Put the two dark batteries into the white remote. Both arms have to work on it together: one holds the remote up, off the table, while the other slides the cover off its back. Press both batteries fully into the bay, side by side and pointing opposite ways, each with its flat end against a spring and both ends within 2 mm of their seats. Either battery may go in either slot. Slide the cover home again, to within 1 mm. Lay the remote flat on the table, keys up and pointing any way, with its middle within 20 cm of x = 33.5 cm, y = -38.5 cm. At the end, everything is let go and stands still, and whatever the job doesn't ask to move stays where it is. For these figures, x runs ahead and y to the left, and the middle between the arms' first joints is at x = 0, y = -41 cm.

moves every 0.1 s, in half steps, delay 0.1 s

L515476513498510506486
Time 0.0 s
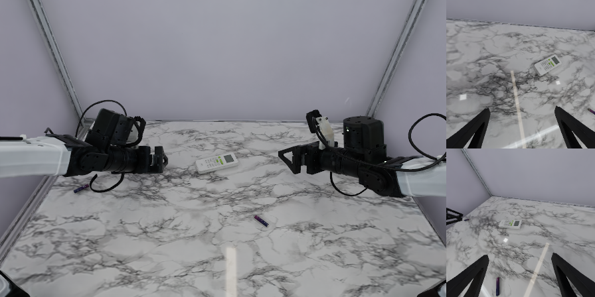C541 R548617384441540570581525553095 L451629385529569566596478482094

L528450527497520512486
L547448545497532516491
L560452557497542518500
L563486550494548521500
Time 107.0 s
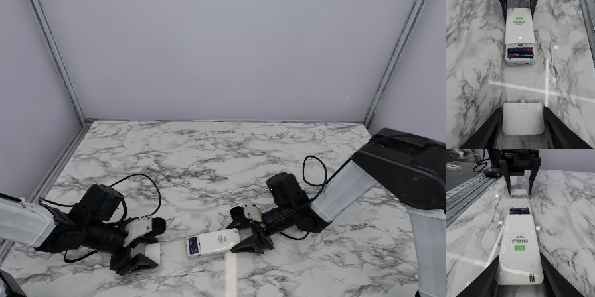C541 R507658343412545483481500598054 L460659335568573511519498402059

R502504501 L500498500500500500490
R502504501 L500498500500500500490
R502504501 L500498500500500500490
R502504501 L500498500500500500495
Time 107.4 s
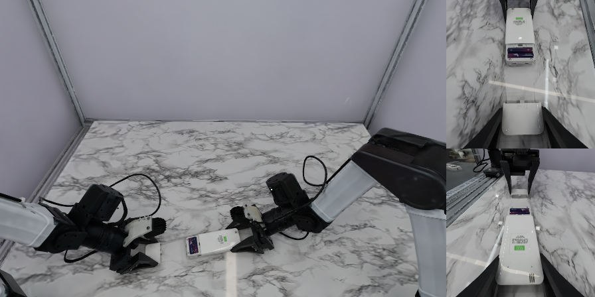C541 R507658343412545483481500598054 L460659335568573511519498402054

R502504499 L500498500500500500495
R502504501 L500498500500500500495
R502504501 L500500500500500500505
R504504501
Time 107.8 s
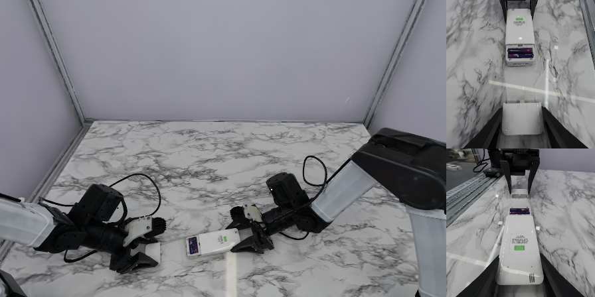C541 R507658343412545483481500598054 L460659335568572511519498402054

R502504501
R502504501 L500488500
R502504499 L500476500
R502504501 L502452501
R502504501 L505434506
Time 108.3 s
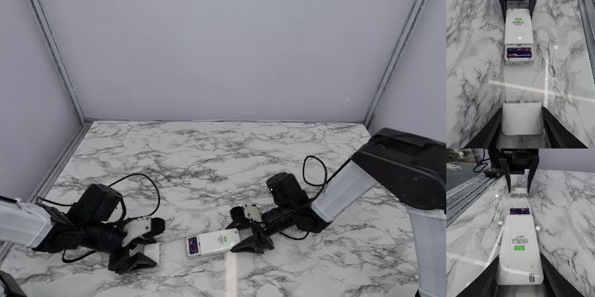C541 R507658343412545483481500598054 L460657334568573511519498402054

R502504499 L528428517495500496500
R502504501 L548434520486500498500
R502504501 L567468520479498500500
R502504501 L572496517475498499500
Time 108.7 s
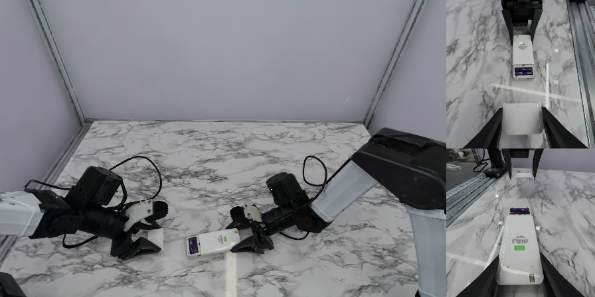C541 R507658343412545483481500598054 L465646338570570512518498402054

R502504499 L563516512475498499500
R502504501 L546512514484496497500
R502504501 L544504519492496493500
R502504501 L542502519498498491500
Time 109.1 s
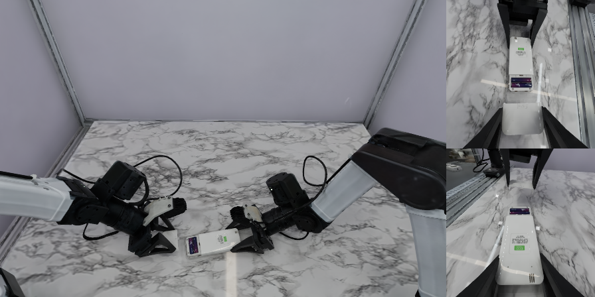C541 R507658343412545483481500598054 L472649339568574504520487403054

R502504501 L540508520498500491500
R502504501 L536508519500500492500
R502504501 L534502520501500490500
R502504499 L534498518503502490500
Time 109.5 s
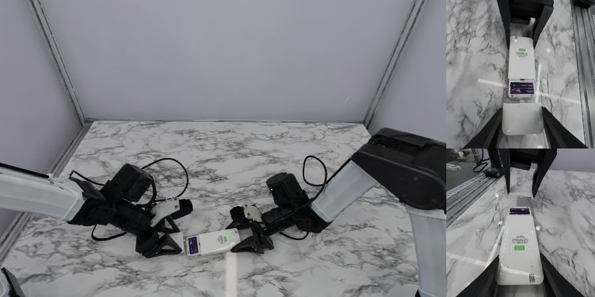C541 R507658343412545483481500598054 L475652339567574502521483404054

R502504501 L534498518503502490500
R502504501 L533500516503502490500
R502504501 L531500513501502490500
R502504501 L528496512503502490500
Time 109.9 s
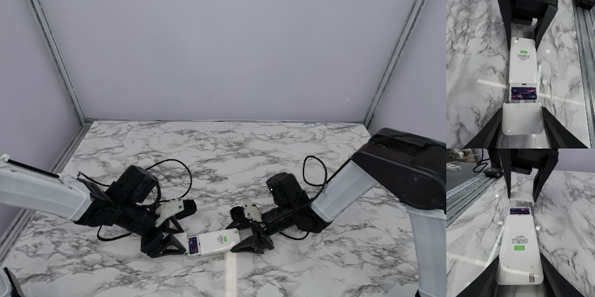C541 R507658343412545483481500598054 L477654340568573502521483404054

R502504501 L524492511502502492500
R502504501 L522488511502502492500
R502504499 L519488512502502492500
R502504501 L517490511502502492500
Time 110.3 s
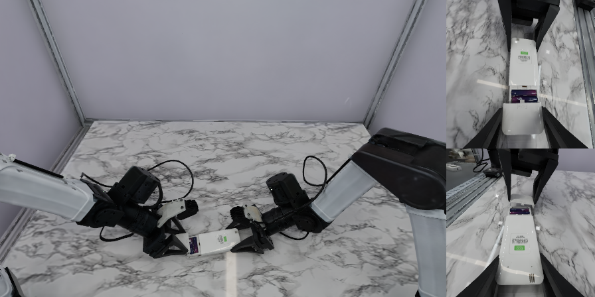C541 R507658343412545483481500598054 L478654340568573502521482404054

R502504501 L518490509502502492500
R502504501 L516492509502502492500
R502504501 L512492503502502494500
R502504501 L506496500
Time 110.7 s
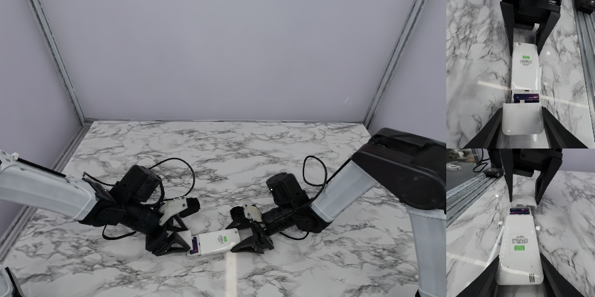C541 R507658343412545483481500598054 L479654342570572503521483404054

R502504501 L502496499
R502504501
R502504501
R502504501
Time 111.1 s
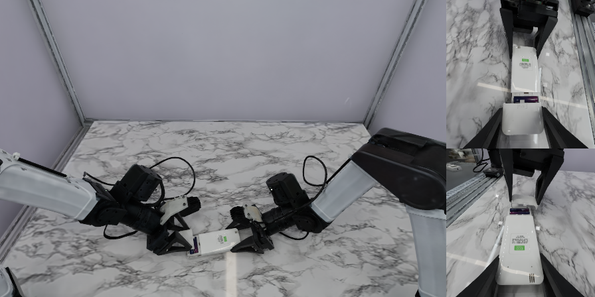C541 R507658343412545483481500598054 L480653342571570502520483403054

R502504501
R502504501 L500508500
R502504501 L500514500498500499500
R502504501 L500516500
R502504499 L498516499
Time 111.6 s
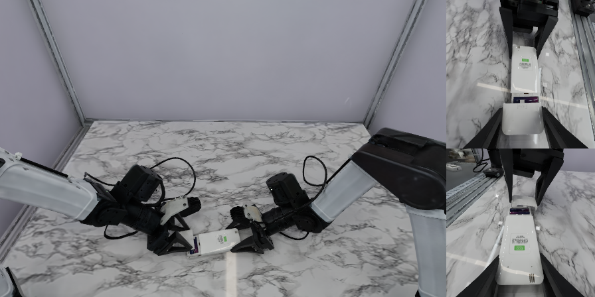C541 R507658343412545483481500598054 L480654342571570502520483403054

R502504501 L498514499
R502504501 L496512499
R502504501 L495512496
R502504501 L493510496
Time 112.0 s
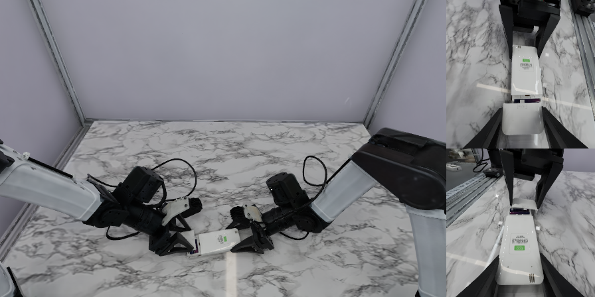C541 R507658343412545483481500598054 L481655342572570502519483403054

R502504499 L493510496
R502504501 L491510495
R502504501 L492510493
R504504501 L492510493
R502504501 L492510493
R502504501 L492510493
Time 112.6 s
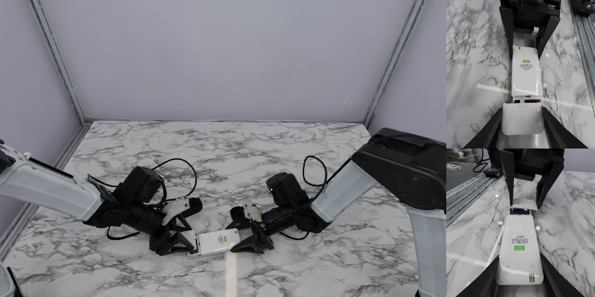C541 R507658343412545483481500598054 L481655342572569502519483403054

R502504499 L493508494
R502504501 L497506495
R502504499
R502504499
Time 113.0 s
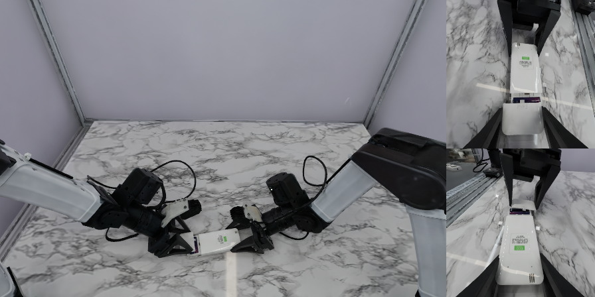C541 R507658343412545483481500598054 L481656342571570501519482403054

R502504501
R502504501
R502504501
R502504499 L501500498501500496500
R502504501 L502502494
R502504501 L503502490
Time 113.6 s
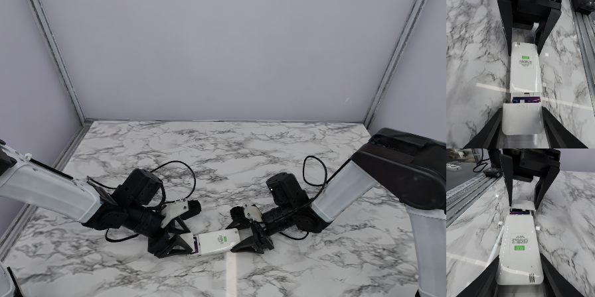C541 R507658343412545483481500598054 L480656341572570502520482404054

R502504501 L506498487
R502504501 L507498483
R502504501 L506498481
R502504501 L503498488
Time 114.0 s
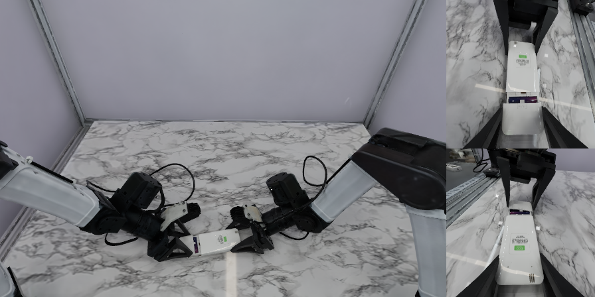C541 R507658343412545483481500598054 L481657340573569502520482404054

R502504501 L503498490
R502504501 L503502490510502503500
R502504501 L502506492520502504500
R502504501 L502506494529502507500
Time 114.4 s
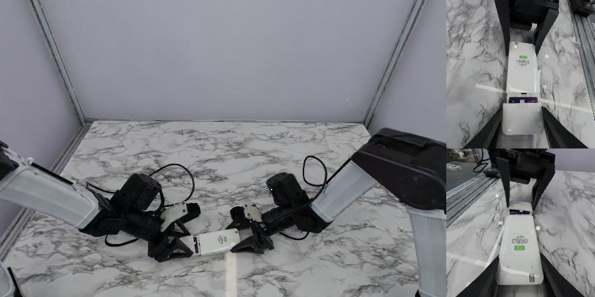C541 R507658343412545483481500598054 L481657340573568503520483404054

R502504501 L497508495533502510500
R502504501 L492508498526500512500
R502504501 L492506500516500509500
R502504501 L492504500510500509500
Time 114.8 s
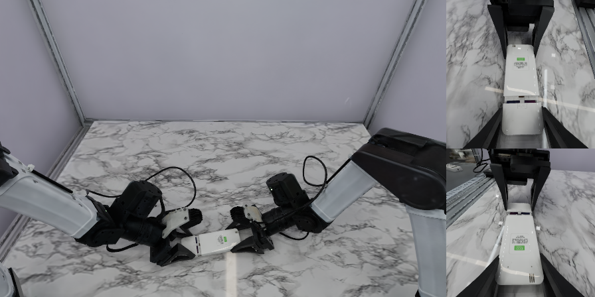C541 R507658343412545483481500598054 L482657339573568511519494402054

R502504501 L490504499506500508500
R503504503 L490504499506500508500
R501504502 L490504499506498508500
R502504501 L490502499505498506500
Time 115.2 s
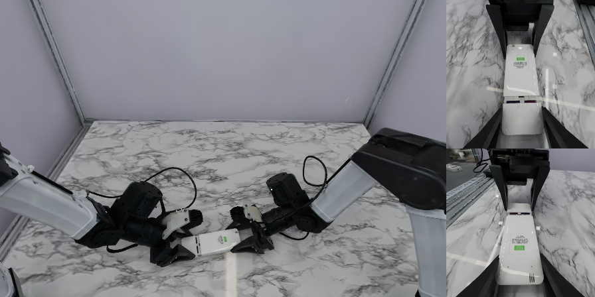C541 R507658343412545483481500598054 L482657339572568512519496402054

R502504501 L492502500
R502504501 L494502500
R502504501
R502504501
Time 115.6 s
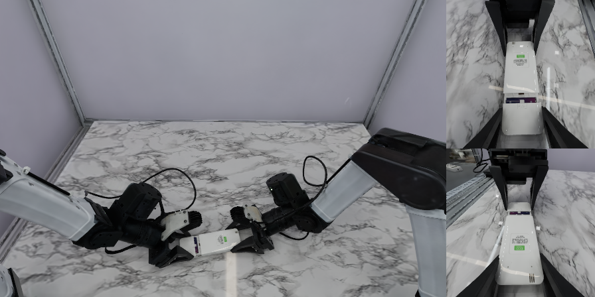C541 R507658343412545483481500598054 L481657339571569513520498402054

R502504501
R502504501 L505502504502502501500
R502504501 L509504505
R502504501 L517502507
R502504501 L524500509
R502504501 L535496510503502497500
R502504501 L540492512
R502504501 L535492510
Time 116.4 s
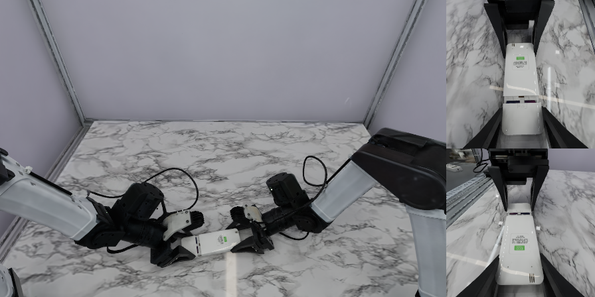C541 R507658343412545483481500598054 L483657339571569514519500402054

R502504501 L536488511502500494500
R502504501 L542482512501500490500
R502504501 L548476514501500490500
R502504501 L554472514501500488500
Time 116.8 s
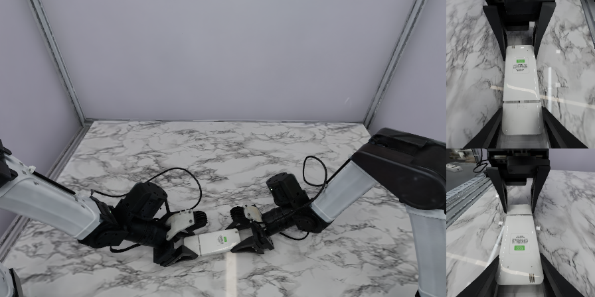C541 R507658343412545483481500598054 L484657339570570514520500402054

R503504503 L552472513503502488500
R503504503 L547472512504504487500
R501504502 L547472512506504485500
R502504501 L547472512506504485500
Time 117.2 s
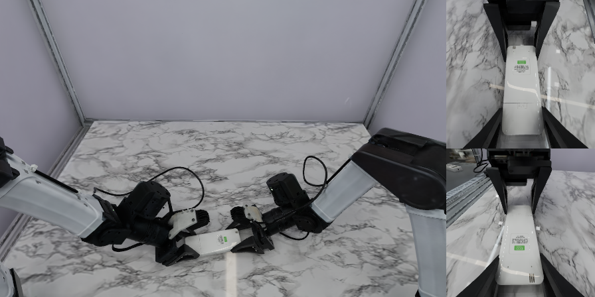C541 R507658343412545483481500598054 L485657340569571514521499402054

R502504501 L547472512506504485500
R501504502 L547472512505504485500
R502504501 L547472512505504485500
R502504501 L547472512505504485500
R502504501 L525484507503504490532
R501504502 L506496502502504494532
R501504502 L505494504502504494522
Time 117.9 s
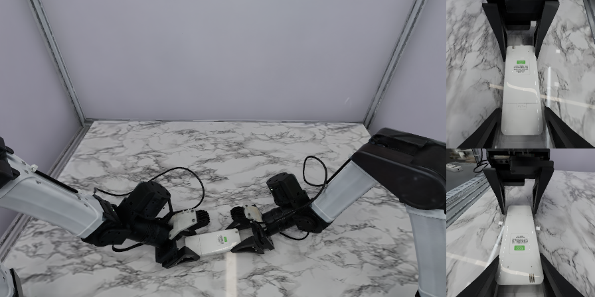C541 R507658343412545483481500598054 L485657339569571514520499402074

R501504502 L505494504500502494500
R501504502 L494478500500502494500
R502504501 L478462498500502494500
R515472506490508499490 L468442495509506492500
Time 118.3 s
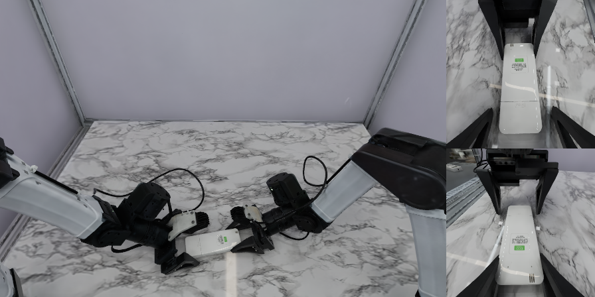C541 R507658343412545483481500598054 L483658339568572513519499402085

R526440510479514500490 L467426499515510490500
R534424512466522502490 L480434498524514490500
R534410518456526508490 L488452499526518491500
R522404525454526516490 L494468498529518494500
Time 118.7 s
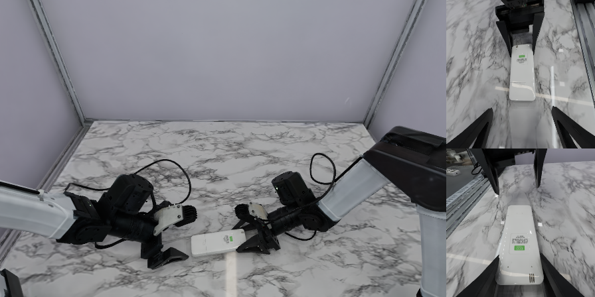C541 R512657343414548485489511599054 L478648338571568518517508402085

R509396526454524522490 L499472504531518494500
R500390521456520529490 L503464509535516494500
R493384517455516533490 L508458515540516491500
R487382515456514535490 L509456517543514490500
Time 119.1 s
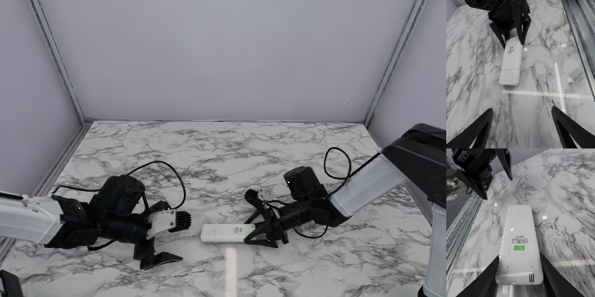C541 R518654346413548490509536593054 L476645337572567520508521402085

R482378518460512538490 L511456518545514490500
R478376517462510539490 L513452520547512489500
R477376516463510541490 L515450521548512487500
R475376515463508541490 L515448521548512487500
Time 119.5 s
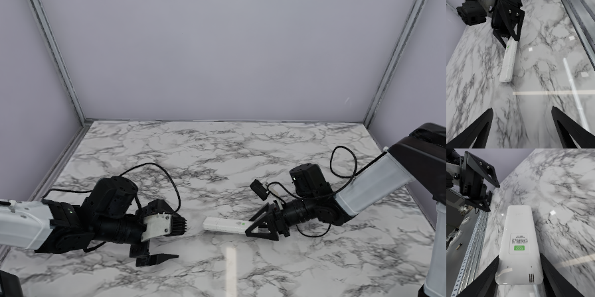C541 R519651348410543491520559578054 L475643338573563526501537407085

R473376513463506539490 L515448521548510487500
R471378512463504539490 L515446521550510487500
R469382512463504539490 L513446520550510487500
R467386511463502539490 L513446520550508487500
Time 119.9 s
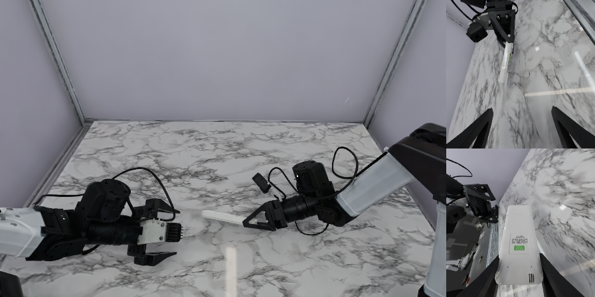C541 R517646349407535492524578558054 L474640338575557533496553416085

R464394508462502537490 L510444522550508486500
R462404503461498534490 L510444522550506486500
R460408501459498534490 L508442523550504486500
R454408499461496534490 L507440525550504486500
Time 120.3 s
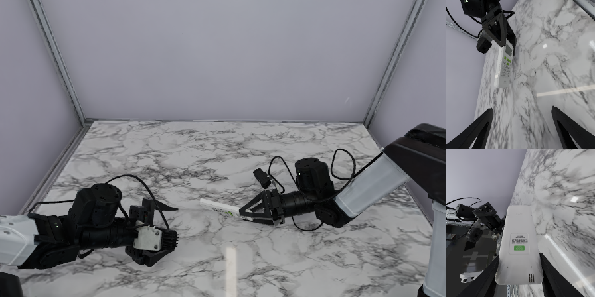C541 R515642352404527494523591533054 L473638339576551540493568427085

R449404497463494535490 L506440523551502484500
R444402498465492535490 L503442524553502484500
R441400503466494536490 L501442525553500482500
R435398508468494537490 L501442525551500482500
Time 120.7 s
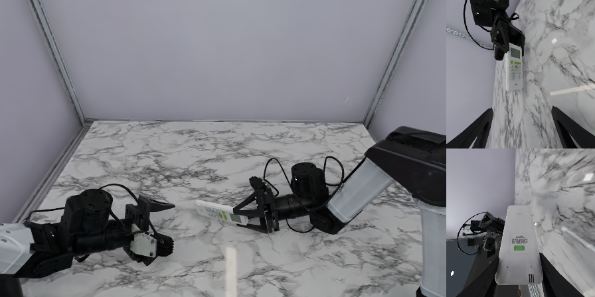C541 R511643350403521492521598503054 L472636341578542547492581442085

R435400508473494536490 L500444527547498483500
R443402508482494534490 L501448525541498483500
R452404509490494533490 L507450527534496483500
R458406508499494531490 L508454529528496483500
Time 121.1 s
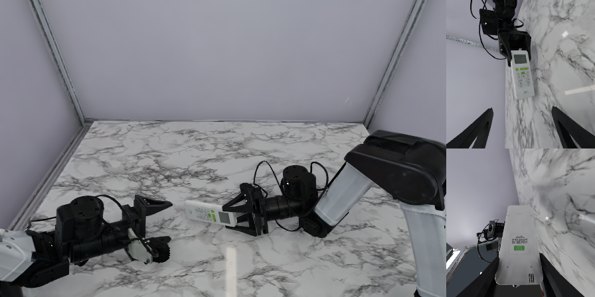C541 R504642349402515490517596479054 L471634341579532552492590457085

R460408509504492530490 L510458530524494482500
R460412507506492529490 L508460529522494483500
R461414505506492529490 L506462529522494483500
R462416503506492529490 L507462527520496483500
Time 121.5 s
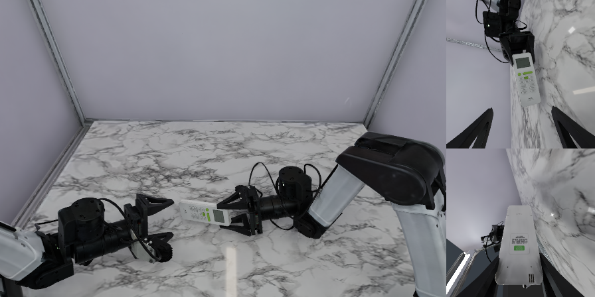C541 R501642350401512490515594469054 L472634343579528554493593463085

R466414502510492528490 L505462526520496483500
R472412504515492527490 L502462521515496484500
R477410506519492527490 L503460518513496485500
R479410506523492528490 L502462515511496484500
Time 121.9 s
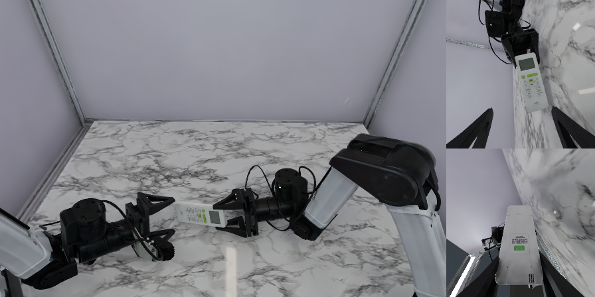C541 R498642349401511489514592462054 L472634345579524556494594467085

R479410506523492528490 L502466515510496486500
R480412505525492528490 L502466513508498486500
R483418501524492526490 L500472513507498490500
R490436497519492520490 L502478509505498491500
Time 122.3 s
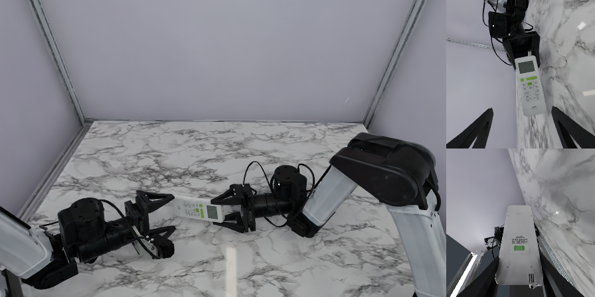C541 R497638351401507490510593465054 L472632346579521557497595470085

R498454493514494515490 L503484505504500495500
R500464494510496509490 L504490501
R501474496507498506490 L504496501
R501482498
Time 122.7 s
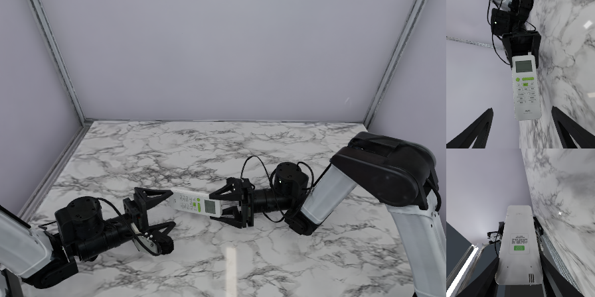C541 R496633351401501487505596471054 L472630347579517558500596472085

R500494500
R500504500
R499508502
R499508502
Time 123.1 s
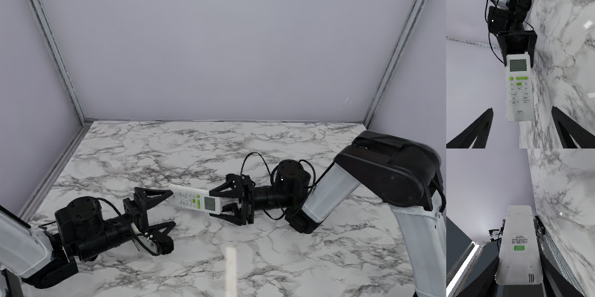C541 R496630350401499486503596473054 L472630347579517558500596472085

R500508500
R500508500
R500508500
R500508500
R500508500
R500506500
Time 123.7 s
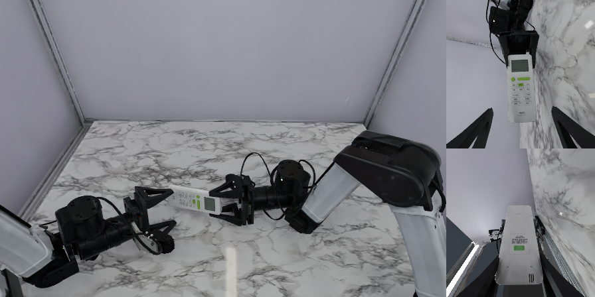C541 R496631350401500486503596473054 L472629347579516559500596472085

R500506500
R500504500
hold
hold
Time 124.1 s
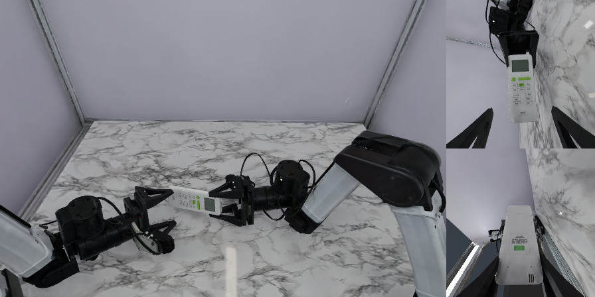C541 R496631350401500486504596472054 L472629347579517559500596472085

hold
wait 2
L517504511502500494500
L529506521501498490500
L538506528503498488500
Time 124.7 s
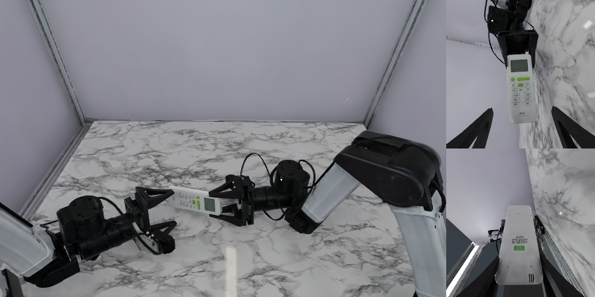C541 R496631350401500486504596472054 L473631348579518558499596471085

L531490522506498485500
L528472519509498484500
L523470515508498486500
L521478513507498490500
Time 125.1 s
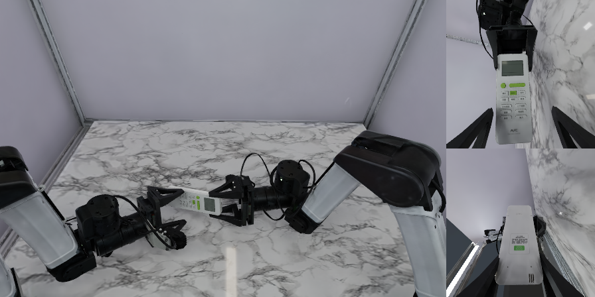C541 R496631350401500486504596472054 L478634352579517558502595470085

L517486511506498493500
L516494509504498495500
L516494509
L516494509
